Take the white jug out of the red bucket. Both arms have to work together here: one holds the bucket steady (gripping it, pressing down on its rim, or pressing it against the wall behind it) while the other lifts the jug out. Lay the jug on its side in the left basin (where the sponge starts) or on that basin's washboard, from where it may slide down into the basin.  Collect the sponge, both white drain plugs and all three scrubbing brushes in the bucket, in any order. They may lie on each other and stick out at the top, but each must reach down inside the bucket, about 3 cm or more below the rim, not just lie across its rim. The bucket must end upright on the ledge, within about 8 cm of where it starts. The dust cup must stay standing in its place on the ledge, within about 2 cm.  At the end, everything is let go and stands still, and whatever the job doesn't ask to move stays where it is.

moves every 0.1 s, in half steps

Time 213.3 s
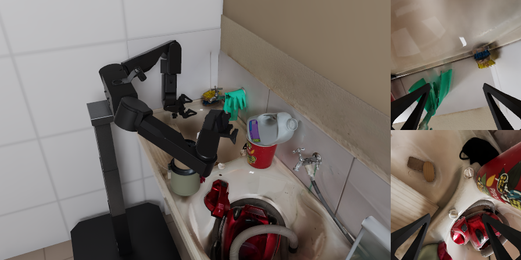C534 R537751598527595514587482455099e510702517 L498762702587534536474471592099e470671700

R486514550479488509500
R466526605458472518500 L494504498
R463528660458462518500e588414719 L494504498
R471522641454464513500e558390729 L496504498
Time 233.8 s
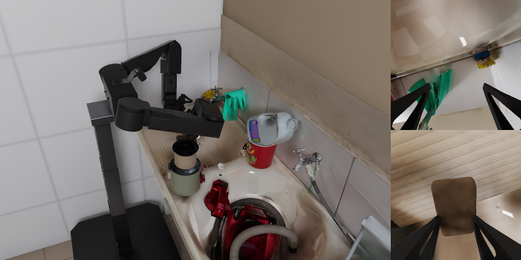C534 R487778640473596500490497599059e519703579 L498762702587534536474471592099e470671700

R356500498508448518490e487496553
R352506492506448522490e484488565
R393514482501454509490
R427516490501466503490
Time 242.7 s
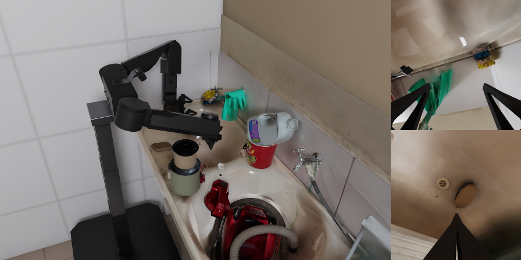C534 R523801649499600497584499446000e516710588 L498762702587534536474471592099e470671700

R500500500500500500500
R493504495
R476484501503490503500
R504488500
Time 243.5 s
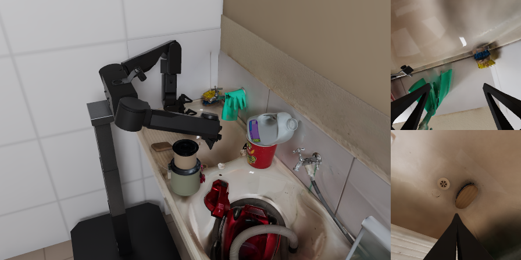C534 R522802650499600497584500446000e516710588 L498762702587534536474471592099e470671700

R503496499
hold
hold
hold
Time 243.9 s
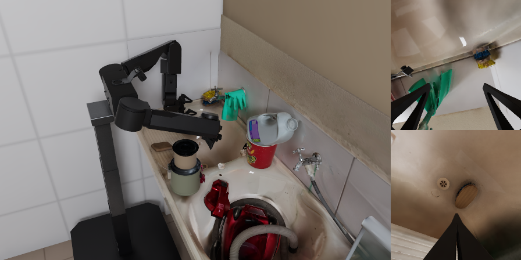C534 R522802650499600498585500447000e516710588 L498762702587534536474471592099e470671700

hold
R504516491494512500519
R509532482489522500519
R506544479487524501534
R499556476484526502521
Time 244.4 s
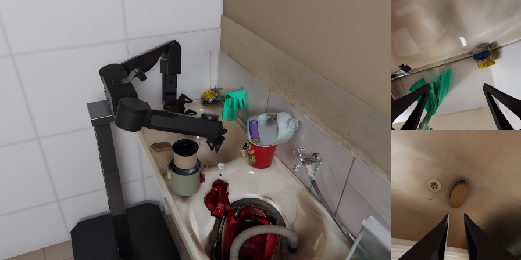C534 R527805645501600491576493435033e515711589 L498762702587534536474471592099e470671700

R488558482485524505529
R492556482486524503520
R499554476485526500530
R500554474484528502521
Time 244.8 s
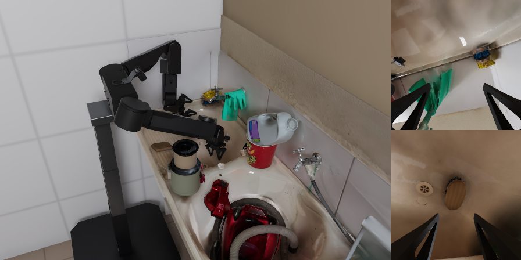C534 R529813641499598482564487424071e511717593 L498762702587534536474471592099e470671700

R496556477484526502530
R496556477485526500520
R493538486490516503510
R490522492495506502500
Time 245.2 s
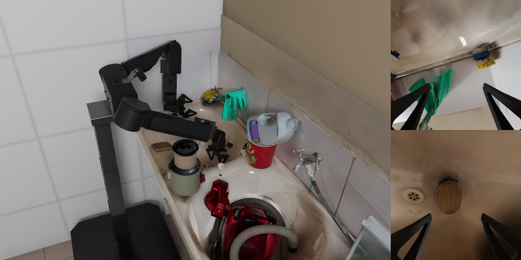C534 R530819638496597475553481418095e507722598 L498762702587534536474471592099e470671700

R491512496
R487512501
R485512500
R487512501
R485512500
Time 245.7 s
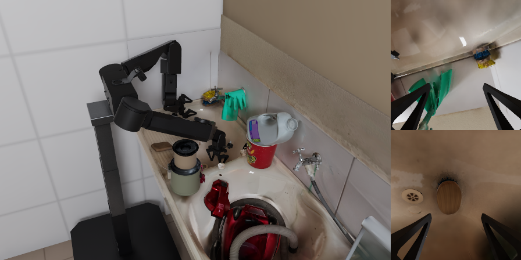C534 R530820637496596474553480417095e507723598 L498762702587534536474471592099e470671700

R488508502
R494504500
hold
hold
R494530500514504497500
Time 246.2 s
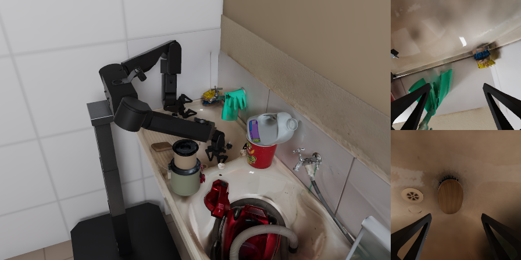C534 R529821638497597476553481417095e506724598 L498762702587534536474471592099e470671700

R487560499526506495500
R475572488522506500500
R487568480513506499500
R498554488508504497500
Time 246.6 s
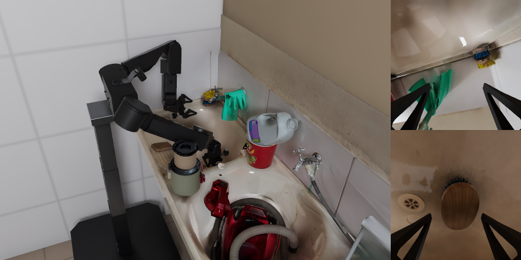C534 R525835637499599489551491414095e504733594 L498762702587534536474471592099e470671700

R507548488503504493500
R504526495
R498506504
R506496507502500501460
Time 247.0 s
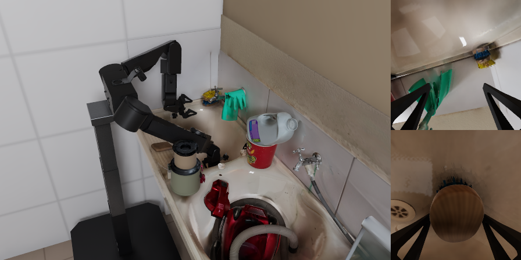C534 R525840636500599490550491414088e501736594 L498762702587534536474471592099e470671700

R509494504501500498460
R510494502501500498460
R505494504503500499460
R506494502501500498460
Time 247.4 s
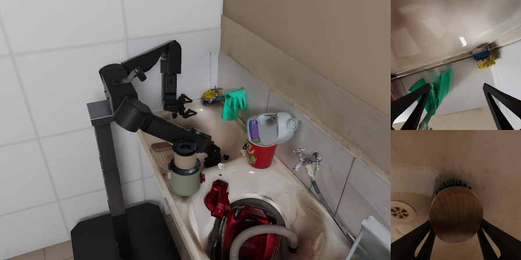C534 R525840636500600490549491413067e501736595 L498762702587534536474471592099e470671700

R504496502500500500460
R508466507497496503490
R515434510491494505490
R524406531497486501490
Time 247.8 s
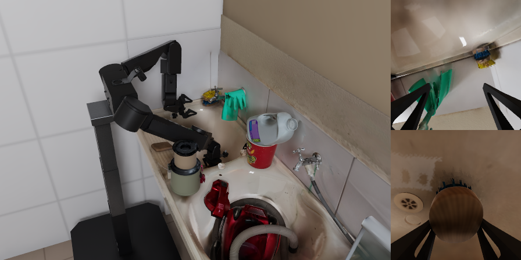C534 R524833639496599487552491415064e503732595 L498762702587534536474471592099e470671700

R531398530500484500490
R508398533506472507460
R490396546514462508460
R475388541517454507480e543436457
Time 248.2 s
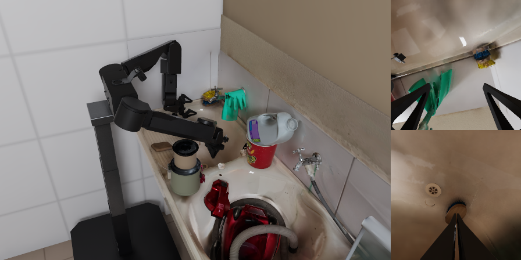C534 R525813647495599491569497427001e511719592 L498762702587534536474471592099e470671700

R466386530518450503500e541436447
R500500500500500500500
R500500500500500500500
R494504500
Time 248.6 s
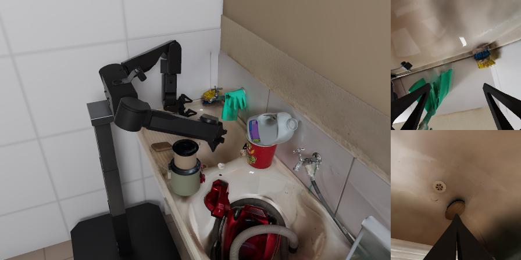C534 R523806649495600495576501435000e514715589 L498762702587534536474471592099e470671700

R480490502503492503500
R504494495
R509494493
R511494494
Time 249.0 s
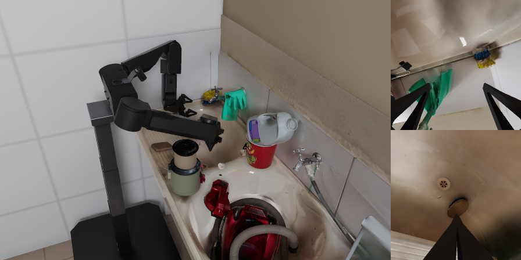C534 R521806649494600496578502437000e514715588 L498762702587534536474471592099e470671700

R509494495
R507494499
R504496500
hold
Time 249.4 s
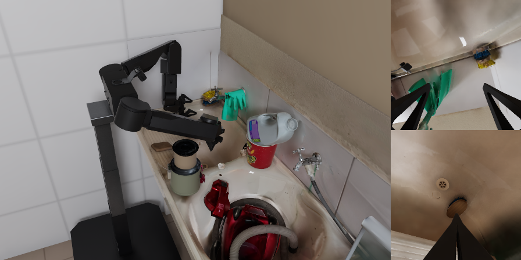C534 R522805649494600496578502437000e514714588 L498762702587534536474471592099e470671700

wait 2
R492518482482518501520
R483534463466534504520
R473550465465536507535
R457558474468534511522
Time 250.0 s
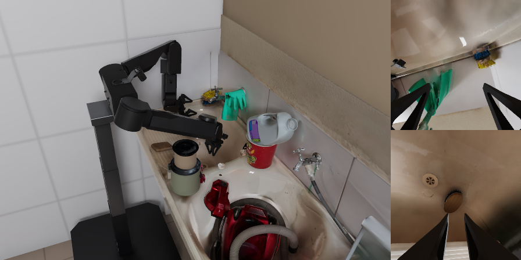C534 R522808642489597477561488422034e512716593 L498762702587534536474471592099e470671700

R459562468472534510529
R469558466477534510520
R473554470482532512529
R471554475488528513520
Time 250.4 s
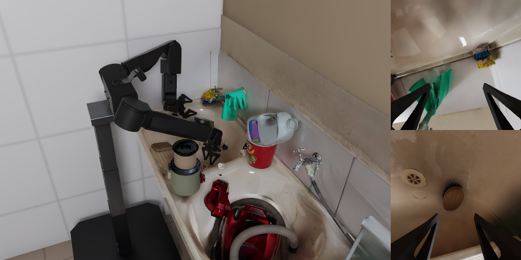C534 R517817636476592467544480412072e506724598 L498762702587534536474471592099e470671700

R466554478492528514529
R463552479494528515520
R474534489496518509510
R479518498498506506500e488508514
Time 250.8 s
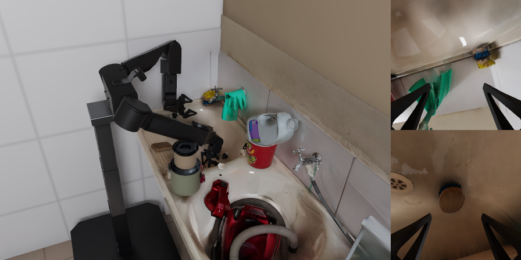C534 R513824632465588469532480407096e503729599 L498762702587534536474471592099e470671700

R483510506
R494506504
R498502506
R498504504
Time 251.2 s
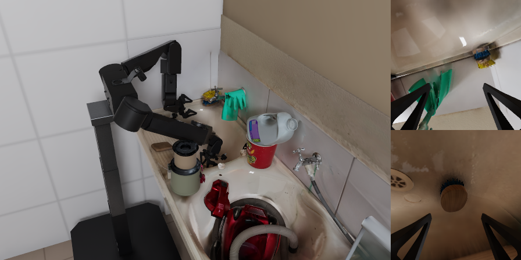C534 R512825632464588469532480407096e502729600 L498762702587534536474471592099e470671700

R494504504
R493502501
R496502500
R496502498
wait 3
R491522494504502495500
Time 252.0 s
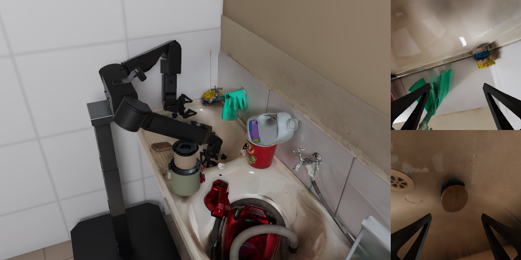C534 R513825633466589469532480407096e502730601 L498762702587534536474471592099e470671700

R483542489506504491500
R458556485507506499500
R455562477507508499500
R463558474505508498500
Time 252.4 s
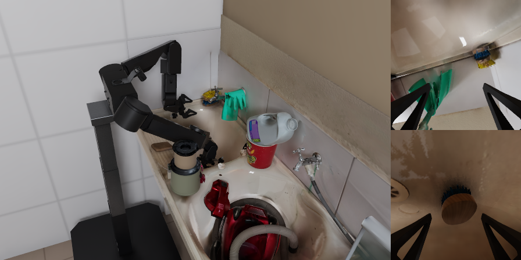C534 R509835631472593474528482406096e500735597 L498762702587534536474471592099e470671700

R467554480506506496500
R473534508511504500500
R477514530514502503500
R491502544517500500500
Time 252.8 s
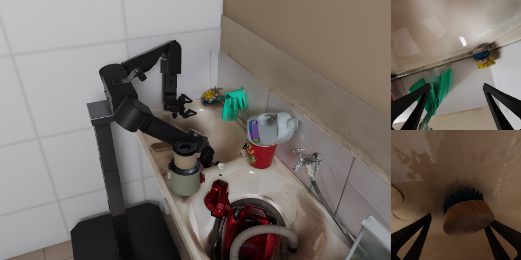C534 R506841633475595482527489404096e498739595 L498762702587534536474471592099e470671700

R490500546517500500500
R486500550517500500500
R483502553517500500500
R482504549516500502500
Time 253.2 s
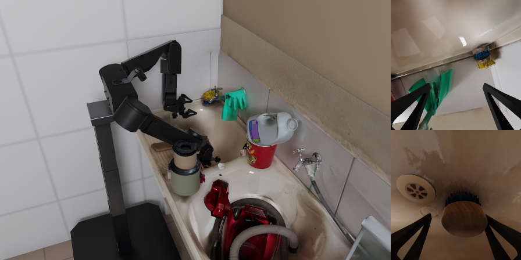C534 R506840643477597494529501404096e497739597 L498762702587534536474471592099e470671700

R484508545516500502500
R486508544514502502500
R484506545514502502500
R487506527508502501500
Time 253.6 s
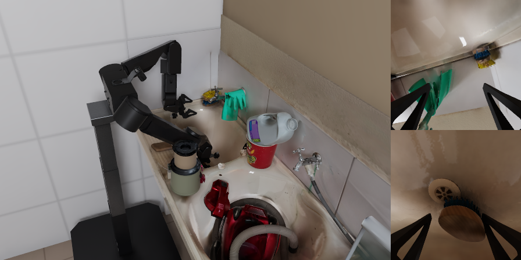C534 R504840653478597504531511405096e495740600 L498762702587534536474471592099e470671700

R489506506
R493506495
R493506495
R491506496
R491506496
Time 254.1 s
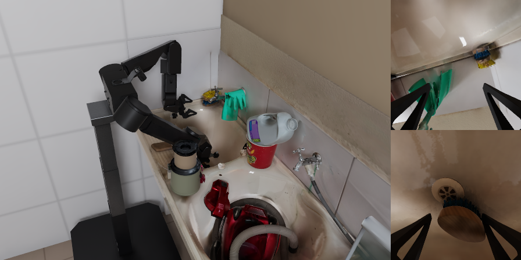C534 R504841653477597504530511405096e494740600 L498762702587534536474471592099e470671700

R493506497
R496502498
hold
hold
hold
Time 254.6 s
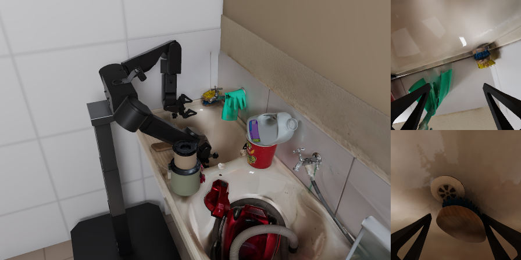C534 R503841653477597504530511405096e494741600 L498762702587534536474471592099e470671700

R497500492499476502500
R495500485497452503500
R505500478494444498500
R513496477495446496500
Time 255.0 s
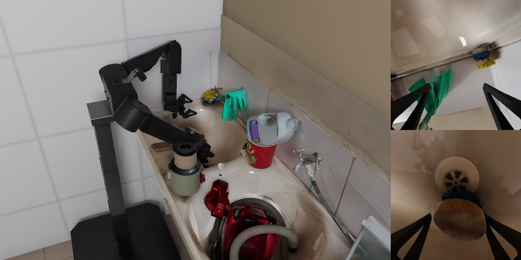C534 R498842650471596496557514419096e494740602 L498762702587534536474471592099e470671700

R519494486496470494500
R522494494497492492500
R519492501500498494460
R521492502500498494460
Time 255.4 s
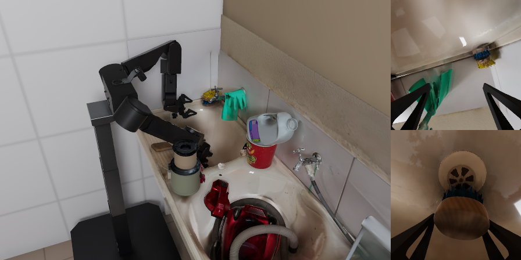C534 R498842650472596493563513424081e494740602 L498762702587534536474471592099e470671700

R518490503500498496460
R519490501500498496460
R516492504500498496460
R510494502499500497460
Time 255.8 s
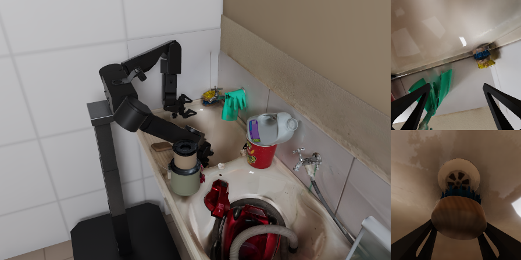C534 R500841650474596492564511424064e494739603 L498762702587534536474471592099e470671700

hold
hold
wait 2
R506490502
R507480503
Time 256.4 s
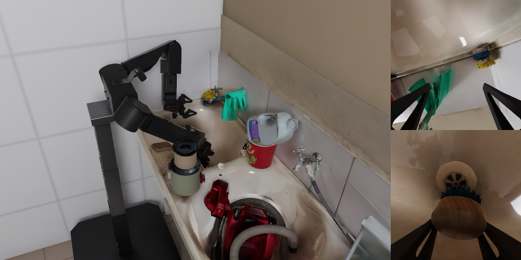C534 R501840650475596492564510424064e495738603 L498762702587534536474471592099e470671700

R506472507
R504474502
R500486500
R496496498
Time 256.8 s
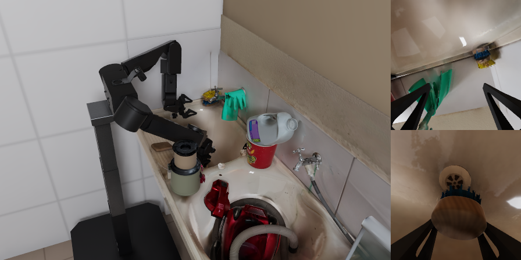C534 R503836650476597492565509424064e497736601 L498762702587534536474471592099e470671700

R494500500
R494500500
R496500498
R496500498
